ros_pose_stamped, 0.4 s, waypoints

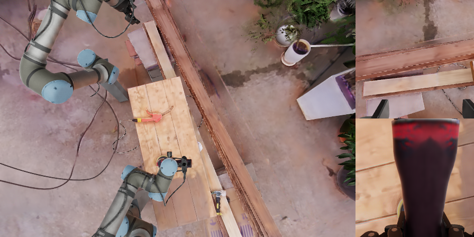R 348 -251 878, -1 -1 -100, -23 -97 1, 42. L 373 562 1112, 47 0 -88, 1 -100 0, 87. Camera 405 -209 2148, 4 16 -99, 97 -24 0
right_pose: {position: {x: 0.3478, y: -0.2507, z: 0.8785}, orientation: {x: 0.993, y: -0.115, z: -0.003, w: 0.004}}
right_gripper: {position: 0.0421}
left_pose: {position: {x: 0.3727, y: 0.5618, z: 1.1122}, orientation: {x: -0.970, y: -0.003, z: -0.241, w: 0.001}}
left_gripper: {position: 0.0874}

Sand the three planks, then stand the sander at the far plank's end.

right_pose: {position: {x: 0.3108, y: -0.3373, z: 0.8812}, orientation: {x: 0.993, y: -0.115, z: -0.003, w: 0.003}}
right_gripper: {position: 0.0021}
